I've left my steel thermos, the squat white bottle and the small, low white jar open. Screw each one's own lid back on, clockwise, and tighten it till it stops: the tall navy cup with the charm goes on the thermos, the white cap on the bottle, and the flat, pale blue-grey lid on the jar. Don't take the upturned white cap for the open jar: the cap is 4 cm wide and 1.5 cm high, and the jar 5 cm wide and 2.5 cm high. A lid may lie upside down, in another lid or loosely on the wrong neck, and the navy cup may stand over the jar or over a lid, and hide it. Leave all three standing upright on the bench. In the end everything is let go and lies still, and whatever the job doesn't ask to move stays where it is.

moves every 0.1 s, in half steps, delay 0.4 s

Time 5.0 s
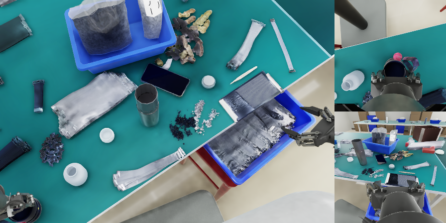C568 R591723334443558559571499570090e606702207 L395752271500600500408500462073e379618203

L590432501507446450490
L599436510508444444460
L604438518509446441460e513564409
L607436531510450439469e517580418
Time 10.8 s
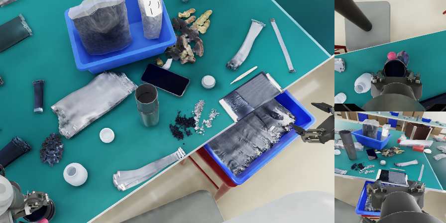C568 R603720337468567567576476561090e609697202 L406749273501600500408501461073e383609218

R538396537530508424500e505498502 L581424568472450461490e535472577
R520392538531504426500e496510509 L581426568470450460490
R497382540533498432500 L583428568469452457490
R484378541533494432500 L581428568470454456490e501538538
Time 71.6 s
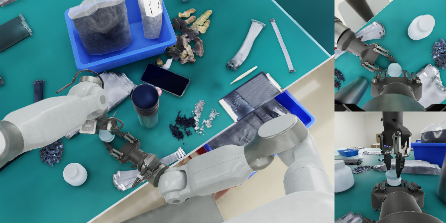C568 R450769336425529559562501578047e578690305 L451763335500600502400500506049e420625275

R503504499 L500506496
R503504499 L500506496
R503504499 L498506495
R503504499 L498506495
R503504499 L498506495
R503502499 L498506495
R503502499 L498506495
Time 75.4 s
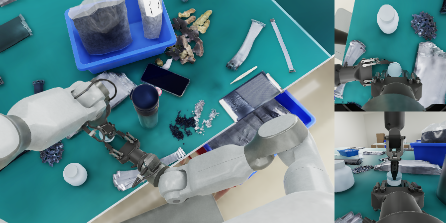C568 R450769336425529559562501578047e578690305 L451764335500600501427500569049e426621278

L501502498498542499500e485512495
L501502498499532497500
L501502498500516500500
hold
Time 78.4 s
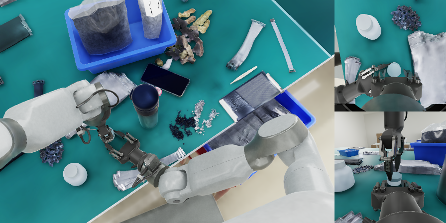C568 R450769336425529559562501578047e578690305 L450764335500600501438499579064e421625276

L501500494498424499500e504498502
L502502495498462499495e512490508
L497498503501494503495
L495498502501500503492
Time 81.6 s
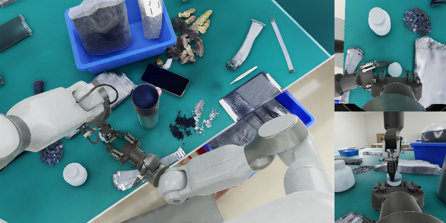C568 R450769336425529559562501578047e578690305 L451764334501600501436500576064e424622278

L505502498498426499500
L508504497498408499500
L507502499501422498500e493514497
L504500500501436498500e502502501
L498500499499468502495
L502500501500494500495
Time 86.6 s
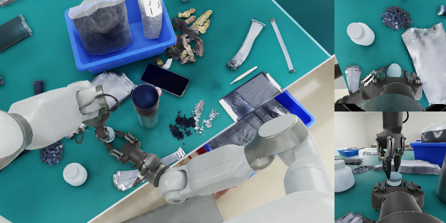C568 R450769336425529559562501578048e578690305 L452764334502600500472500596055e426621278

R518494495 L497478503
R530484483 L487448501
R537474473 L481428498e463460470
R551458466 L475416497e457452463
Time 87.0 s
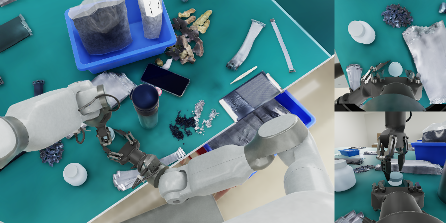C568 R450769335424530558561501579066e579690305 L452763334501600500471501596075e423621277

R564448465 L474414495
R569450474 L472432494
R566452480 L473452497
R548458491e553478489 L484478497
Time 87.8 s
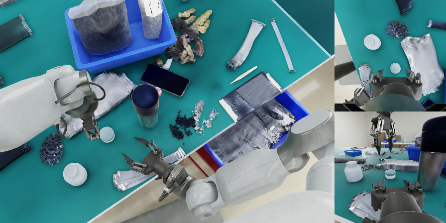C568 R472759324425532558561500579066e597682305 L446741332501600500471501596075e416607269

R490484502 L492496503
R489484504 L496498500
R491484505
R492486503
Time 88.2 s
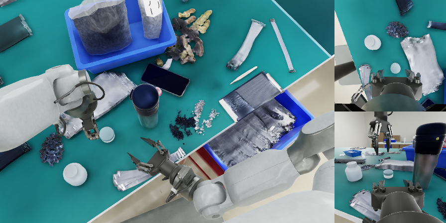C568 R475758324425532558562501579066e601681304 L446741332501600500471500596075e416607269

R495490502
R497494503
R497496501
hold
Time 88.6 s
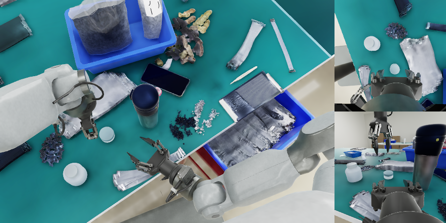C568 R474757324425531558562501579066e601681304 L445741332500600500471500596075e415607268

hold
hold
hold
hold
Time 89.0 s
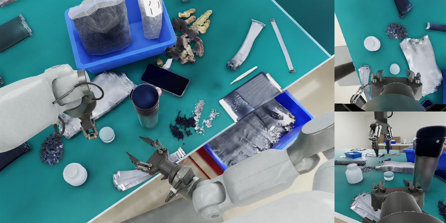C568 R474757324425530559562501579066e601681304 L445741332500600500471500596075e415607268

hold
hold
hold
hold
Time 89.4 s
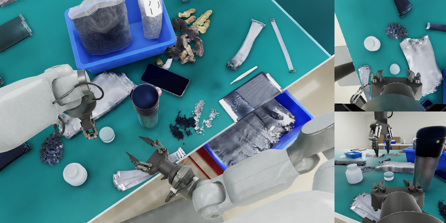C568 R474756324425530559562501579066e601681304 L445741332500600500471500596075e415607268

hold
hold
hold
hold
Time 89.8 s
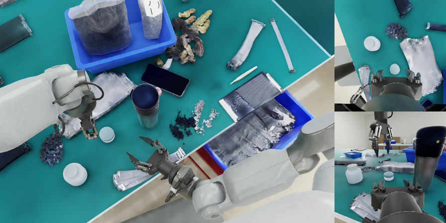C568 R474756324425530559562501579066e601681304 L445741332500600500471500596075e415607268

done
